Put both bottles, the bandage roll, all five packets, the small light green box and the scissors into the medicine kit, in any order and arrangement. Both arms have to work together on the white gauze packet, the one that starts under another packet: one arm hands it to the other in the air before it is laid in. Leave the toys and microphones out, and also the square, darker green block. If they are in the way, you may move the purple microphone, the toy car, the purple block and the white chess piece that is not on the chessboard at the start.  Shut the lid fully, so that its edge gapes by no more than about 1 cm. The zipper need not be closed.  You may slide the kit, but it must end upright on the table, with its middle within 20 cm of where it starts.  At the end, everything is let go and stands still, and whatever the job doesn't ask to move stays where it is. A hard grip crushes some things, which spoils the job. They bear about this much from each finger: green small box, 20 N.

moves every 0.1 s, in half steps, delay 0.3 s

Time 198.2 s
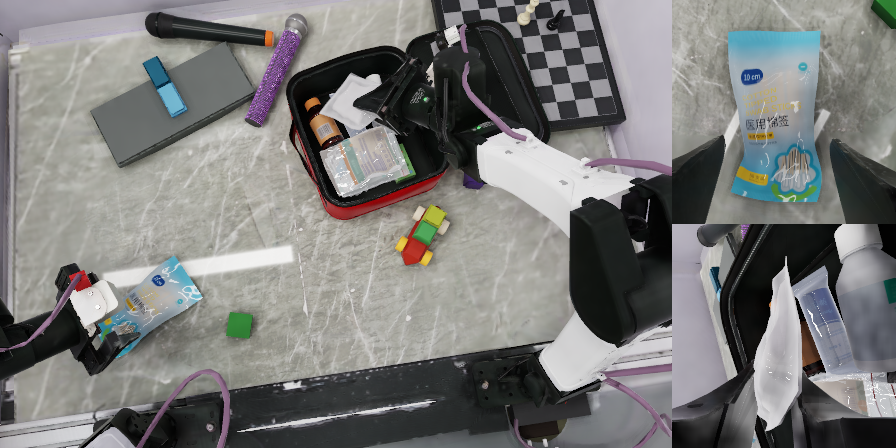C579 R510667333439551560556582487025 L416674247556572540558500419084

hold
hold
hold
hold
hold
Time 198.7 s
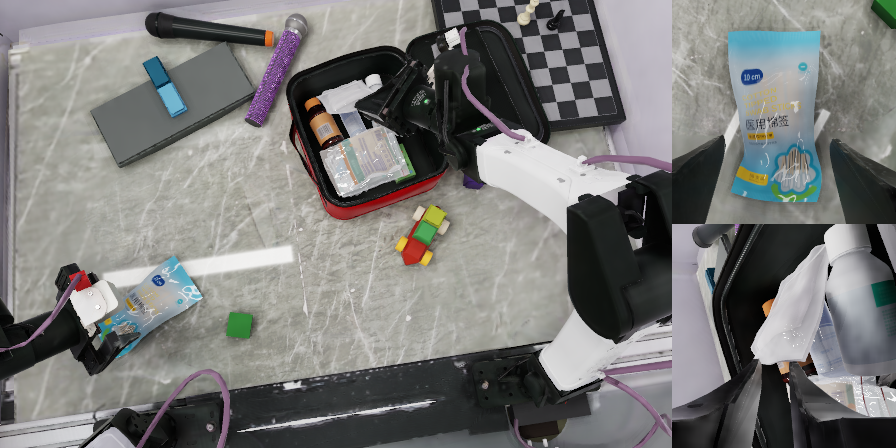C579 R511669333439551561556582488025 L416674247556572540558500419084

hold
R507490491 L500526500
R516480484 L498554502
R523470477 L498572502
R527452475 L491572509
R525416481505506505505 L484550516509498507500
R520394484507510509505 L481532520511500509500
R518388486505514511500 L484520518511500509500
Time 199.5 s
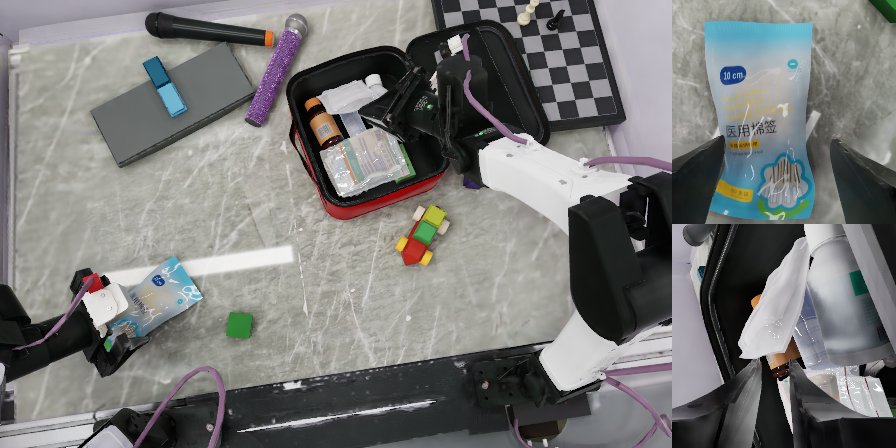C579 R513670331440553560557581485025 L418682245559572537558494419084

R536398484502520512507 L486510516507500507500
R557416483498526514507 L491506511505500505500
R569432481496528514505 L493504509
R579452478494528515506 L493502507503500504495
R584462474496526516506 L495502505501500504495
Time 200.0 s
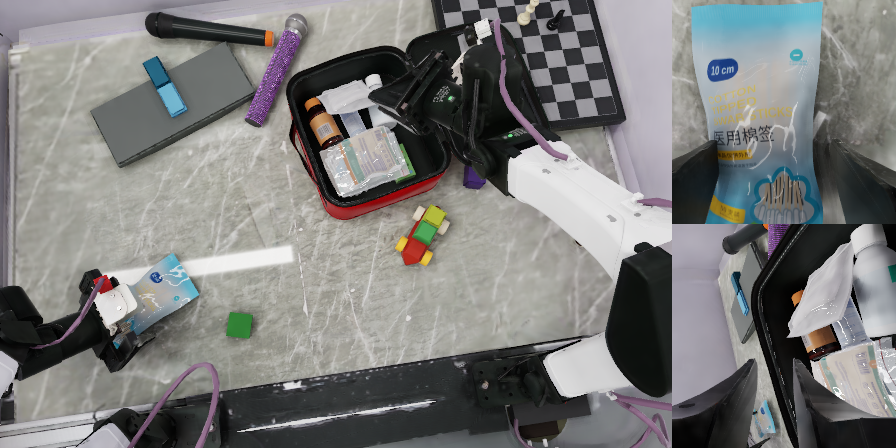C579 R517653329441546566553584488033 L417687246557572539559498419084

R584474473498524514500 L496502503502500502490
R586478473500522514505 L498502502500500502490
R584474476504520515505 L498502500500500502490
R579472478506518517500 L500502498498500500490
R578470476508516517505 L500502498498500500490
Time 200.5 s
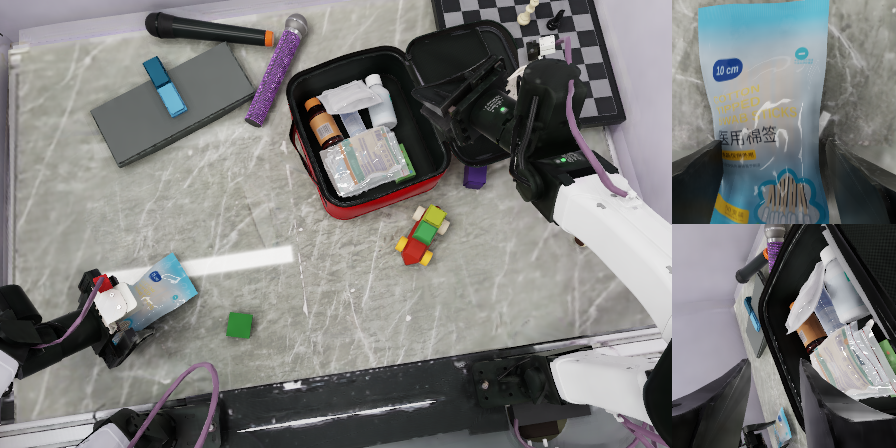C579 R534648325451545575545587477041 L416688247556572541559500419076

R576470475510514517505 L500502498498500500490
R572472475510512517500 L500502498498500500490
R574472475510510517505 L500492498498500500490
R572472473510510515505 L498484498498500500490
R570474473508510515500 L498476498498500502495
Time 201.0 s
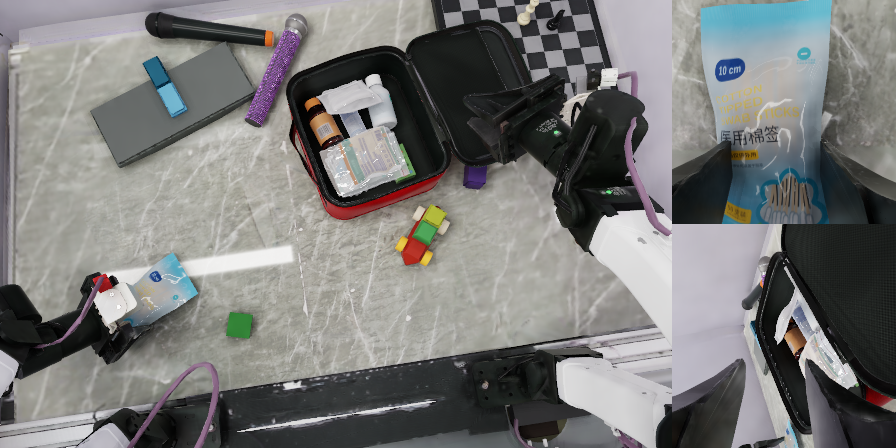C579 R553648321461542582536589471050 L416688247556572541559500419063

R568480472508510515506 L498458498498500502495
R568486472510510517506 L498442500500500502495
R568494474508510517500 L494432503502500502505
R555508477508510517507 L494418501
R540514483510510515506 L500406498
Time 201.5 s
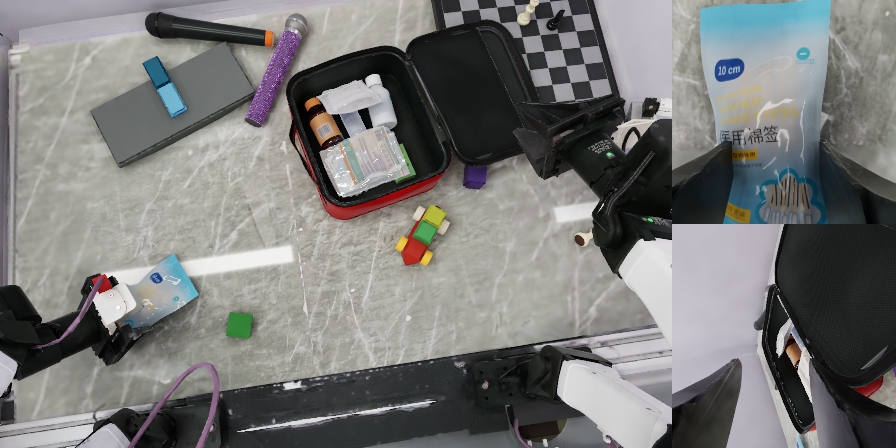C579 R570648317470538588526592470057 L416686246557572540559499419062

R518510488511506511505 L502418496
R517524494511508511506 L505442495
R523530497510510513505 L507470491
R522546499510514513500 L507482491
R518554500510514513500 L502484496
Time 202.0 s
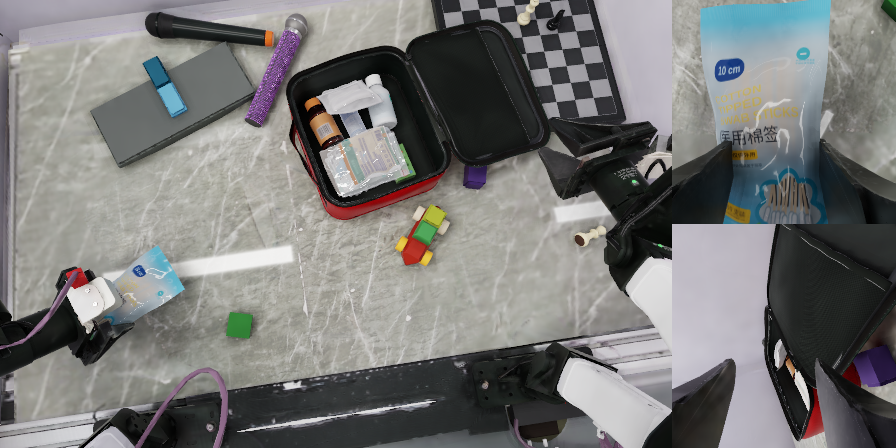C579 R582654312477535591516594469066 L415673248556572542559502419062

R509544505513514510505 L500484500
R513530512515514506505 L498484502
R514514514518514504500 L498484502
R510494515518510502500 L496486503
R506494513516508502500 L498492502
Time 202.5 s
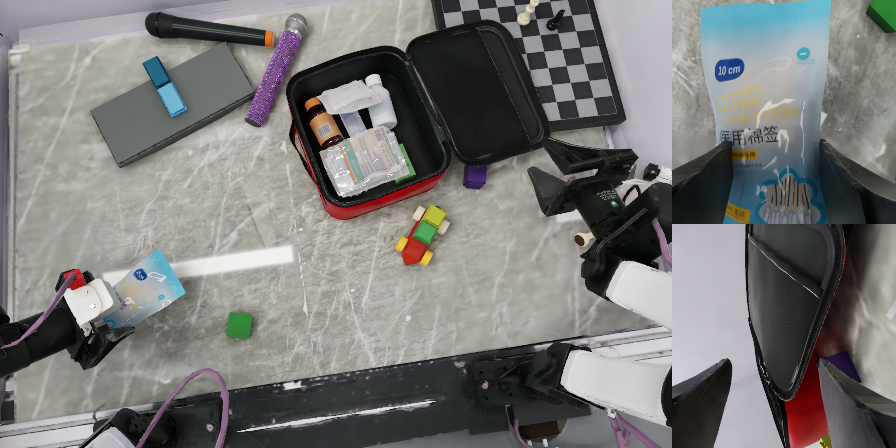C579 R585669310482535592506594465073 L416672246557572540559498419062

R504494513514506502500
R503502510512506502500
R501506508508506503500
R501502506508506503500
R501500508508504503500
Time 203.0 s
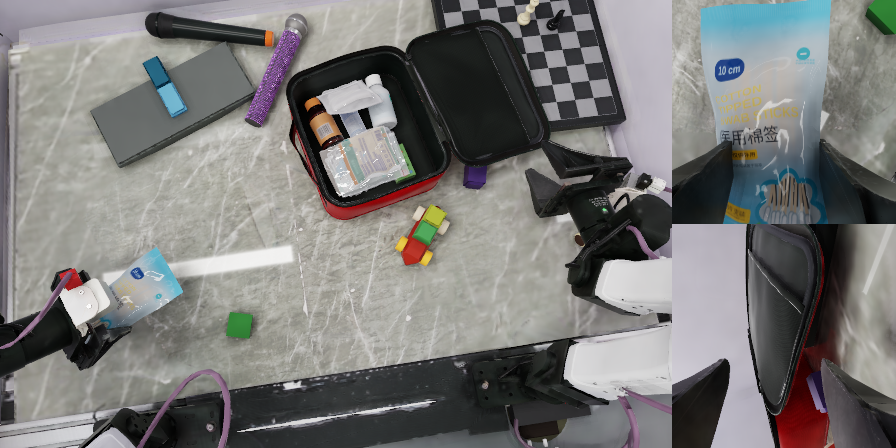C579 R586673311487530594503595470074 L416670247556572540559500419062

R499504508508504503500
R497504506506504503500
R495498505506502503500
R495490505506502503500
R497488508
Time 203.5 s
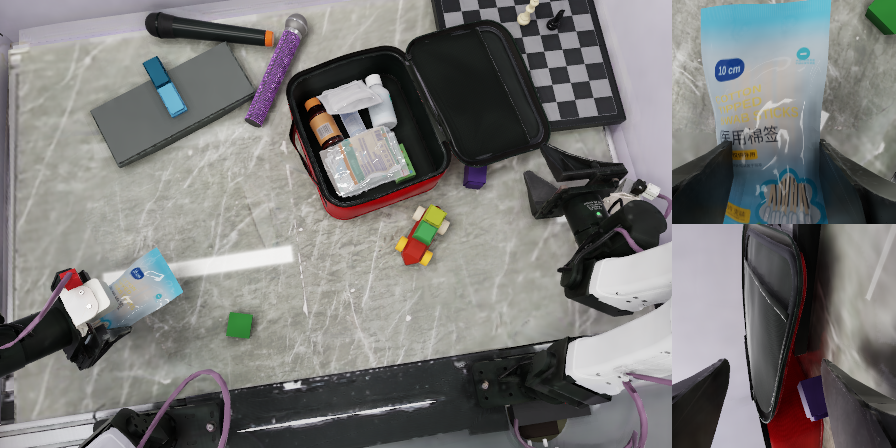C579 R587677311490529595501596471074 L416670247556572540559500419062

R495492505
R495494505
R496496503
hold
hold
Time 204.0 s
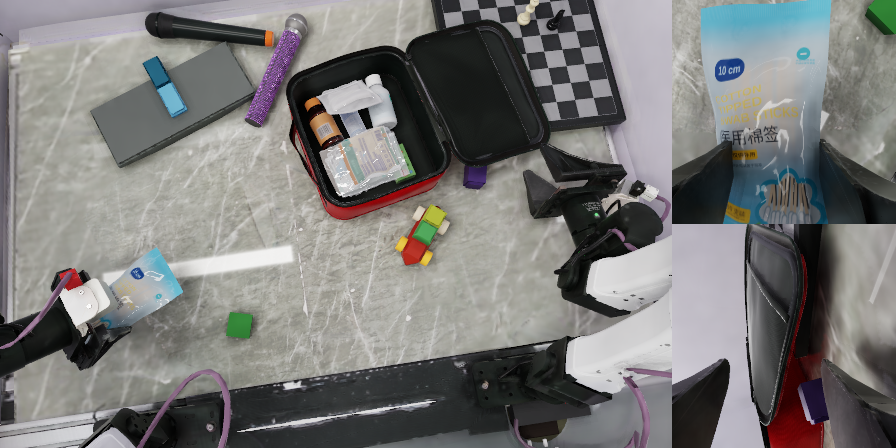C579 R587676311491527596501596473074 L416670247556572540559500419062

hold
hold
L524492517500502502500
L546484532500504502500
L567476547500506502500
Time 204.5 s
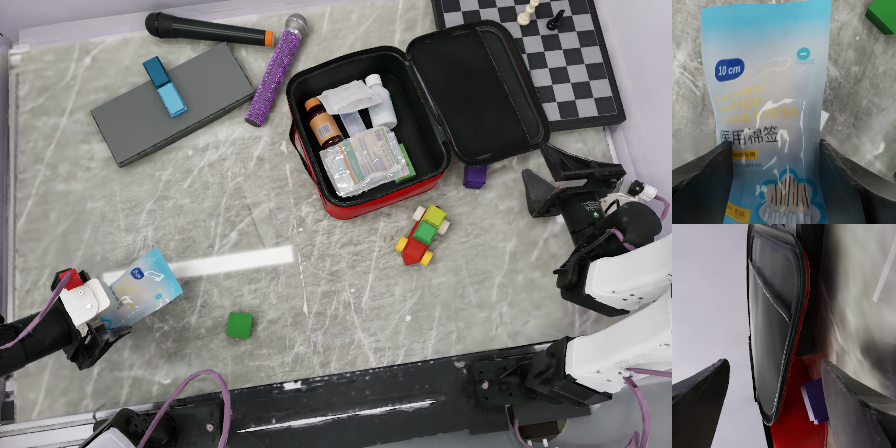C579 R587676312490527596499596473075 L416670247556572540559500419062

L551476539
L547476542500494500500
L548474549500492500500
L559468560502494500500
L548470553504494501500
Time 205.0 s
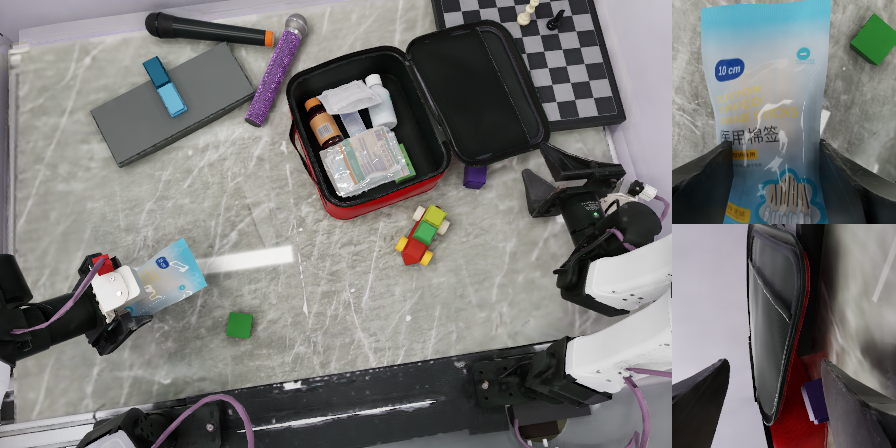C579 R587676312490527596499596473075 L426668251559572535552499415062

L545468556506492501500
L547466558506492501500
L560462566506496503500
L549468559506496501500
L547474558504494501500
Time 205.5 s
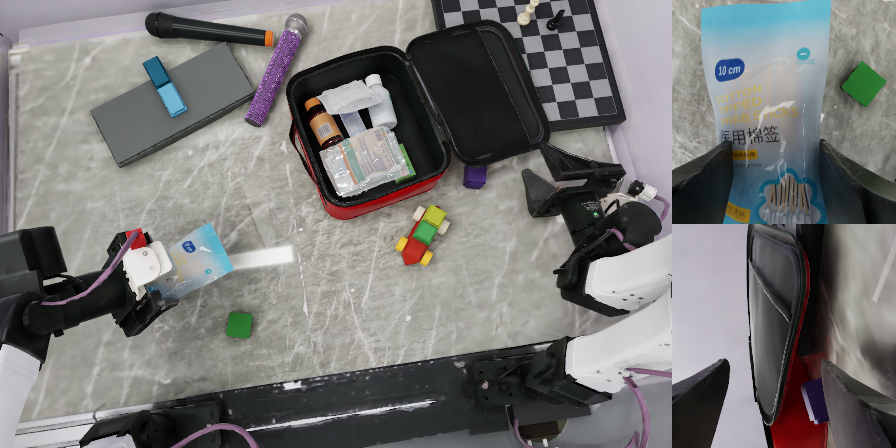C579 R587676312490527596499596473075 L437665258560573533551497414062

L549476559504494501500
L562468568504496501500
L553470559508498499500
L551472561508496499500
L553474561506494499500
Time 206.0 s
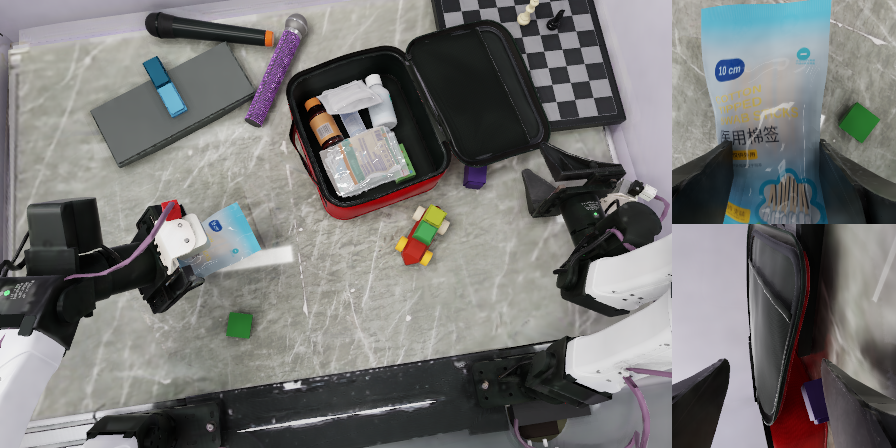C579 R587676312490527596499596473075 L448660266560574530548497412062

L567472571506498501500
L559474562508498499500
L557478562508498499500
L559480560508496499500
L571478572508498499500
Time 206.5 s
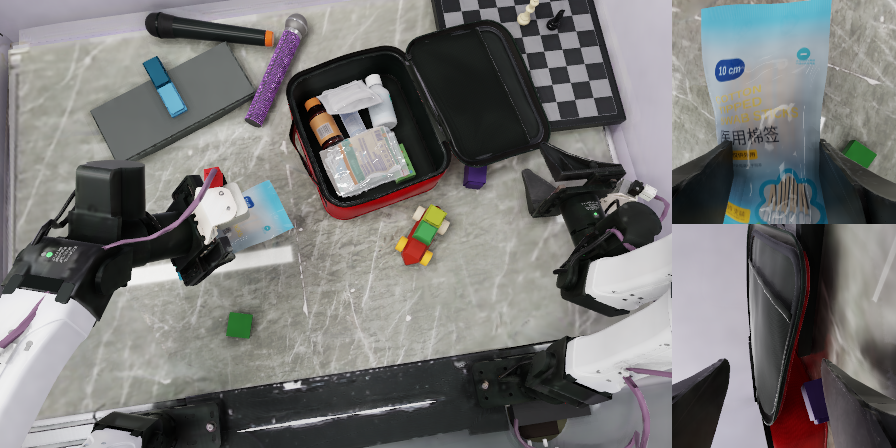C579 R587676312490527596499596473075 L460657274561574528545496411062

L563480561508500499500
L561484560508498497500
L561484562508498497500
L574484570510500497500
L565486561510500497500
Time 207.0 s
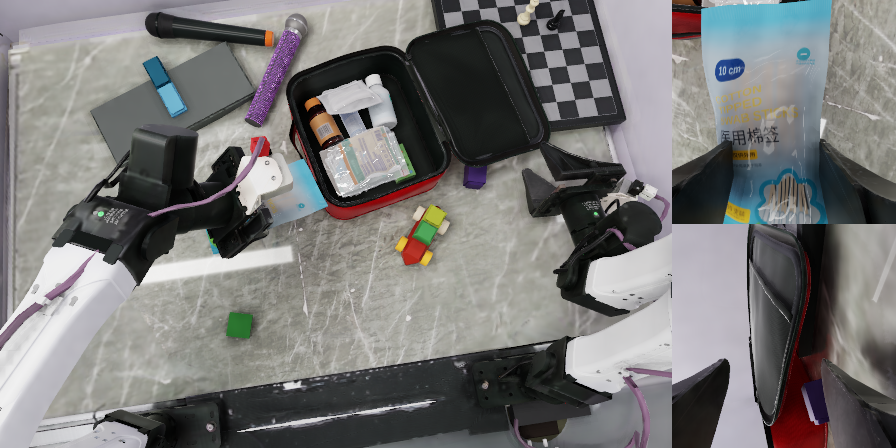C579 R587676312490527596499596473075 L472655283562574526542496410062

L565488559510500497500
L565486561508498497500
L578484570510500497500
L565488557508500497500
L562492550506500499500
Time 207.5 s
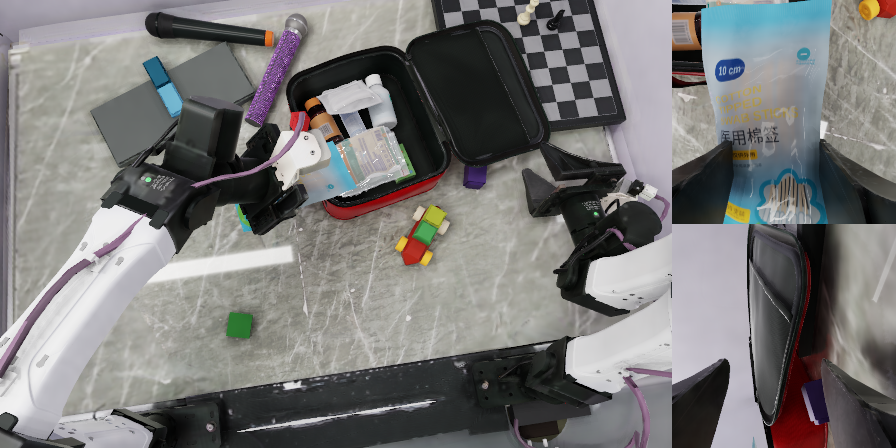C579 R587676312490527596499596473075 L483655291562574525540497409062

L562492552504500499500
L575488562504502499500
L562492548
L561504540500502500500
L559510540
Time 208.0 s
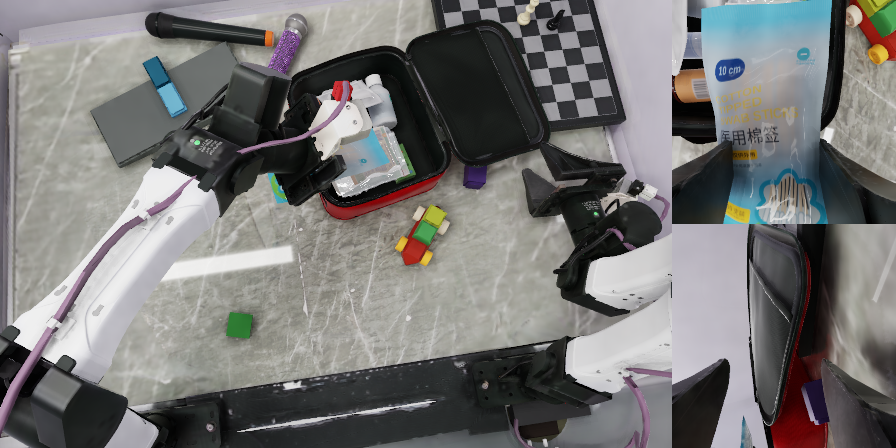C579 R587676312490527596499596473075 L496654301564573525538499407062

L572510552502502500500
L557510540
L537538523
L519552510
L512556514
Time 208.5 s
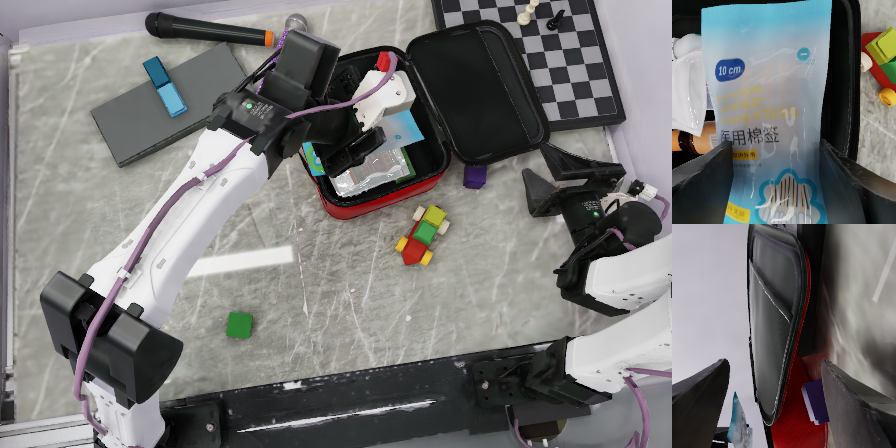C579 R587676312490527596499596473075 L509655311565572523534500406062

L514554516
L514554514
L514544514506498497500
L512536514506498497500
L514530514509498495500
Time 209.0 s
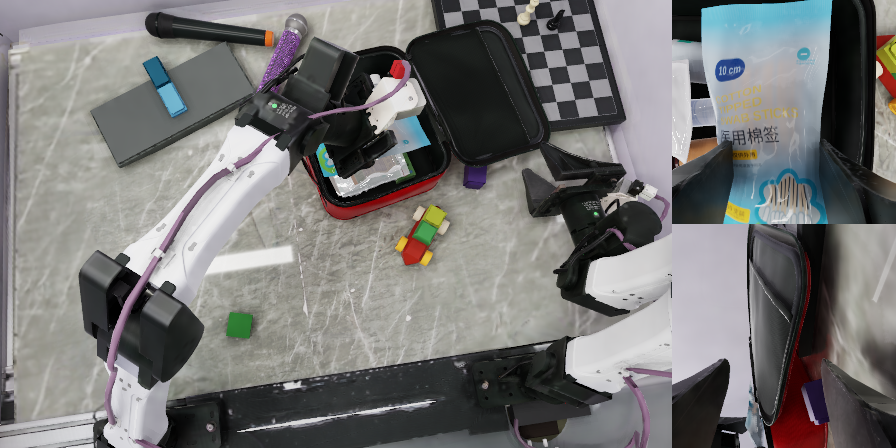C579 R587676312490527596499596473075 L512664312563574521534497406062

L512526514509498495500
L511528511506498497500
L513522512506498497500
L512520514506498497500
L511522511506498497500
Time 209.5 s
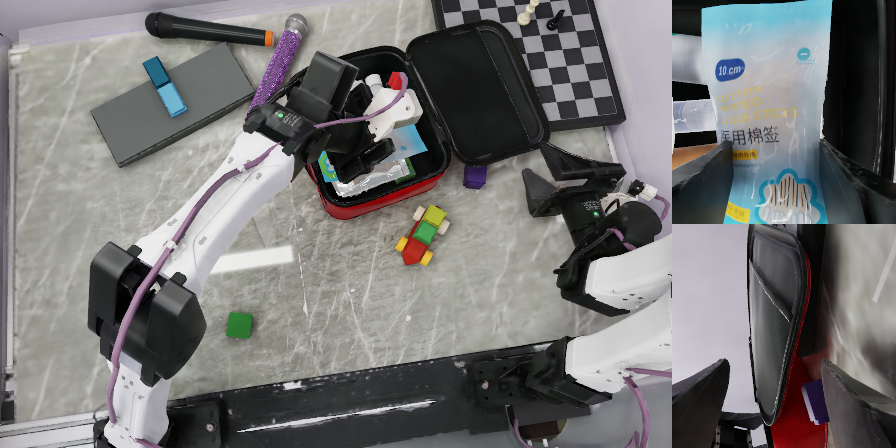C579 R587676312490527596499596473075 L512670312563575521534497406062

L509522509504498497500
L509516507
L509510509504498497517
L509508509504498497517
L509508507504498499514
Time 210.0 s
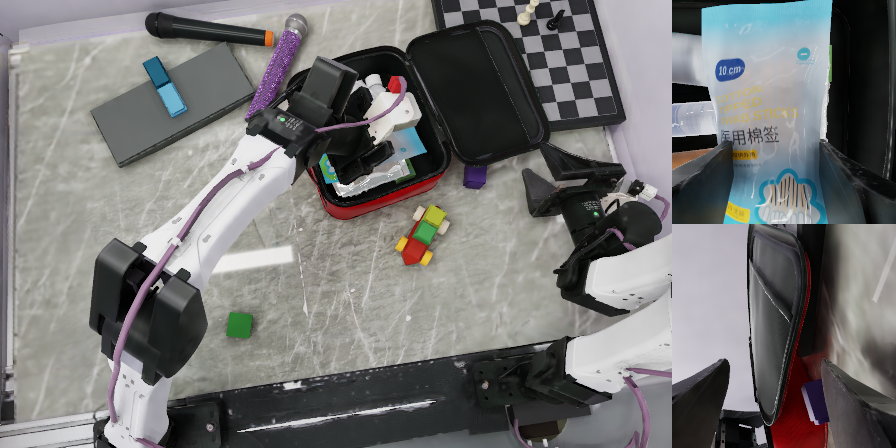C579 R587676312490527596499596473075 L512673312564574521534498406062

L507508507
L505508505
L504506502
hold
hold
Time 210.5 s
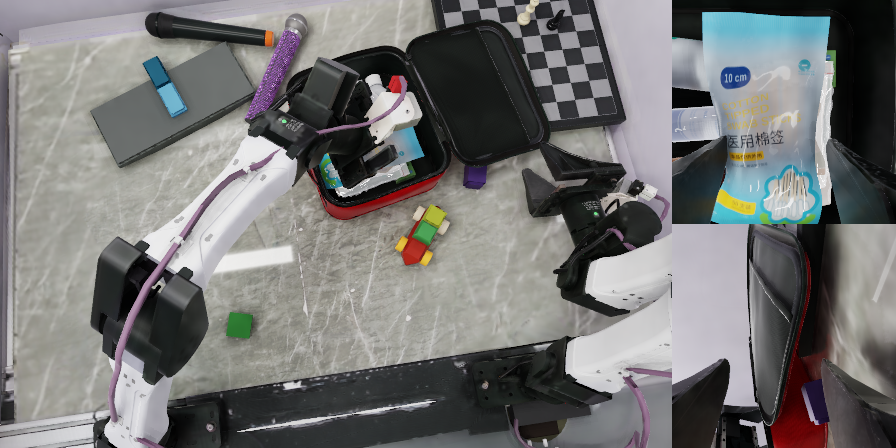C579 R587676312490527596499596473075 L513673313565573523534499406078

hold
hold
hold
R499504510 L498468498
R495508520 L500438498
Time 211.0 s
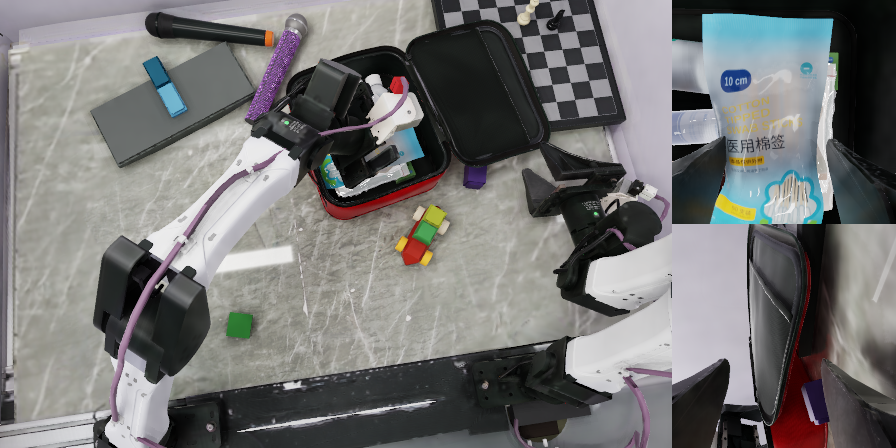C579 R587676312490527596499596473075 L514674314564573523535500406078

R495510524 L500426498
R497510526 L500400500
R499506526 L497394496
R501504524 L493404491
R498502528 L472406480498492502500
R496504532 L451420470494484503500
R499504524 L452440468494484503500
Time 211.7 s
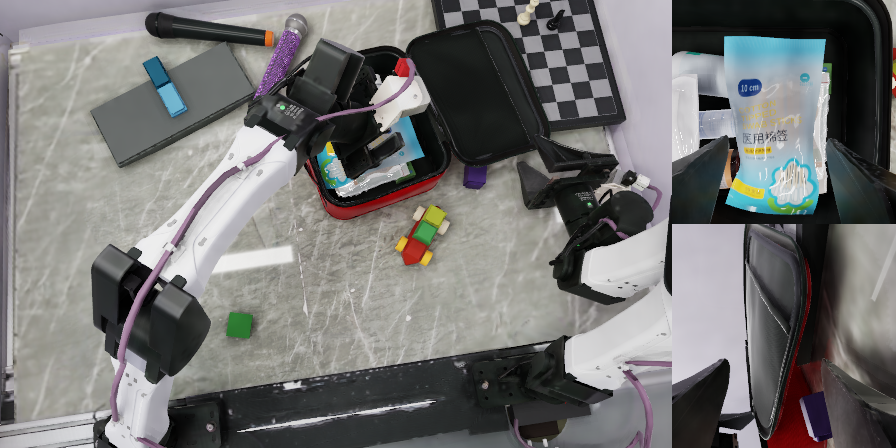C579 R585678316489527596501596473075 L514663315565572524535500406078

R499504524 L434434465498476502500
R501506522 L421432468502468500500
R499506522 L417440471502466500500
R500506516 L413438483508462497500
R501506506 L413442489510458497500
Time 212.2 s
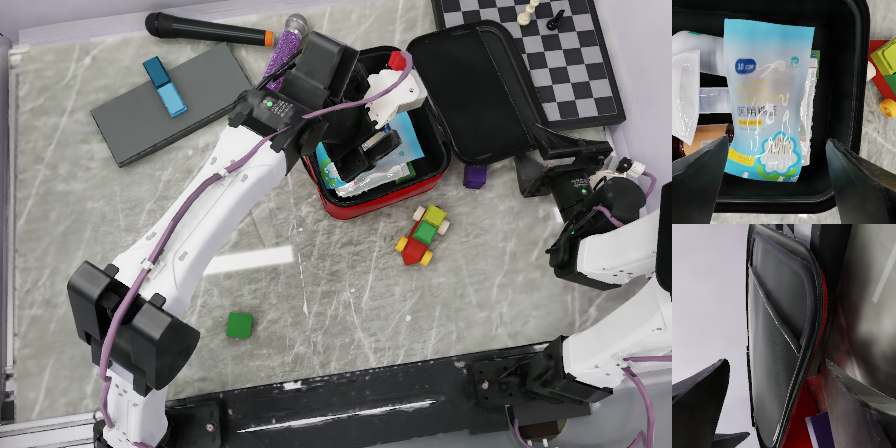C579 R584677321489526596502597474075 L509658309560576524541496409078

R504506501 L417452485508462497500
R504504501 L415452487510460497500
R504502501 L415450487510458497500
L419456486510460499500
L415454485510460499500
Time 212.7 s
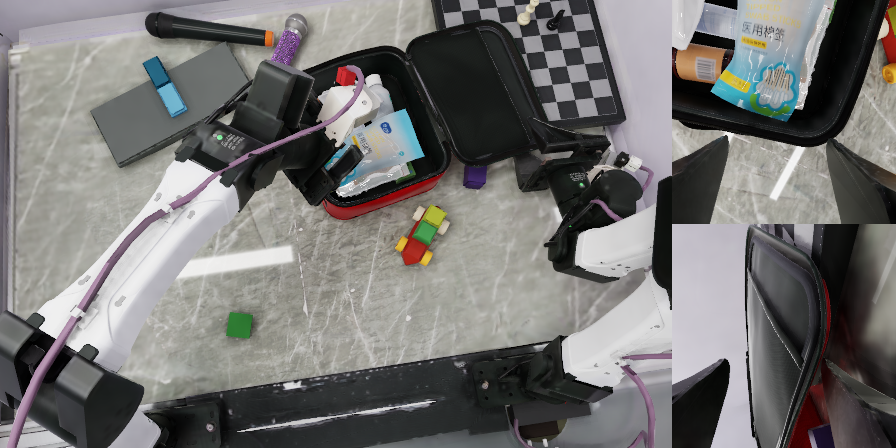C579 R583678324489526596501596473075 L494657302551580532559495420078

L413456485510458499500
L415462483508462499500
L412464481508460501500
L410466478508458501500
L416468479506462501500
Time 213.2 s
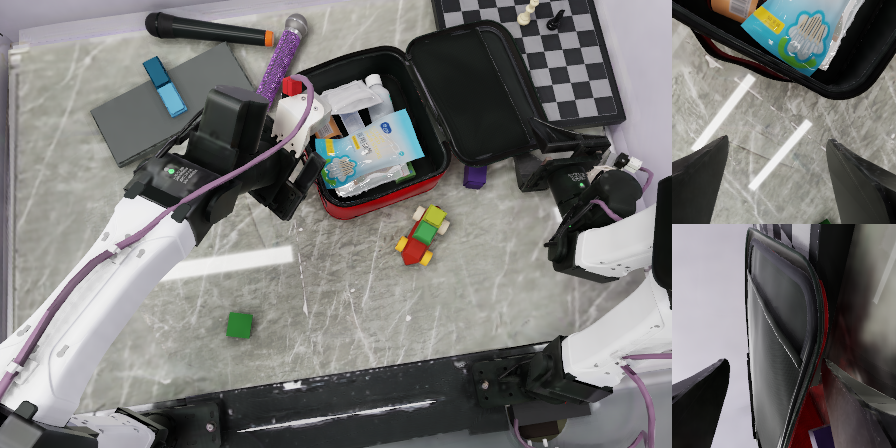C579 R584678324490527596500596473075 L479656296540581542576496435078

L412470477506460501500
L414470479506462501500
L415476473504462502500
L438476480504472502500
L446476481504476502500
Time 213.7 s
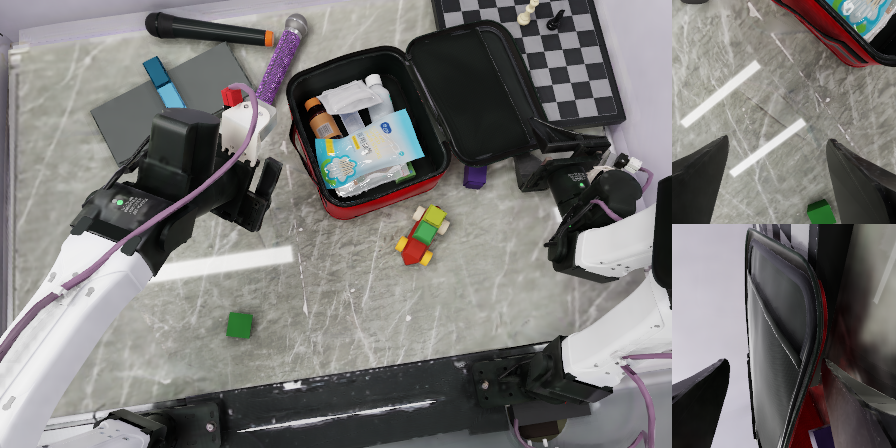C579 R584678324490527596500596473075 L465654291528582549588498453078

L452482480502480502500
L450486477500480502500
L452484480500480502500
L458482481502484502500
L464482481502486502500
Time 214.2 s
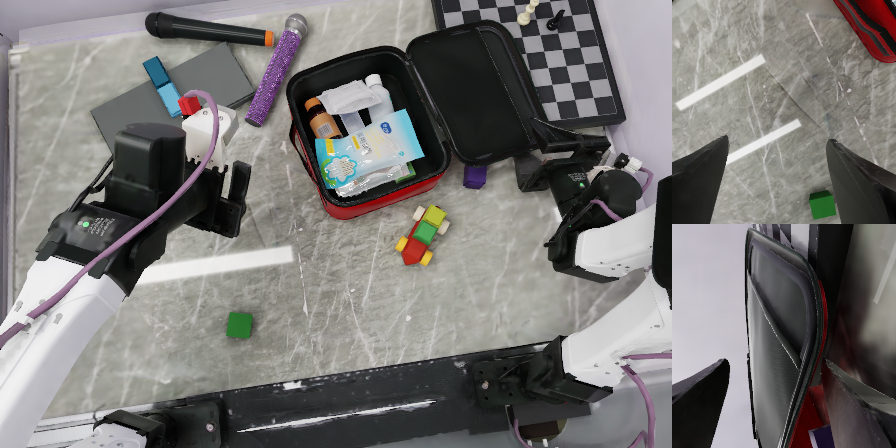C579 R584678324490527596500596473075 L455654288520582553594498467078

L466484482502488502500
L466482484502488502500
L466484484502488502500
L470484484502488502500
L478484485502492502500
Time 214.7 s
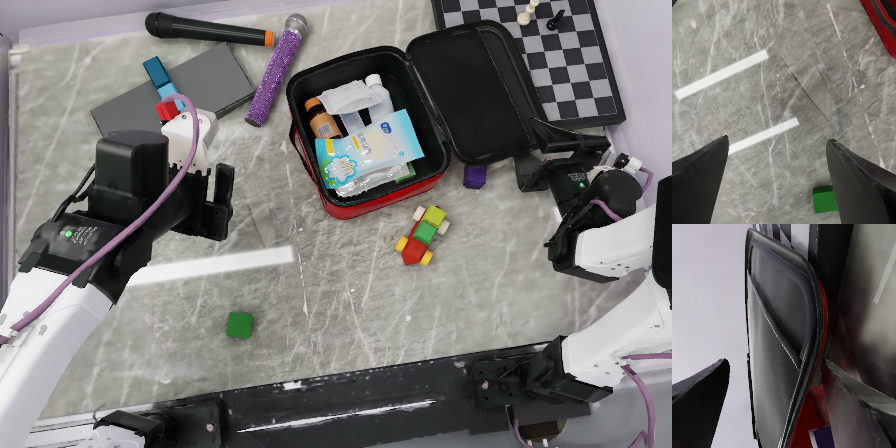C579 R584678324490527596500596473075 L451654287516583554596499474078

L481484488502494502500
L483484490
L485484490
L485484490
L487486490
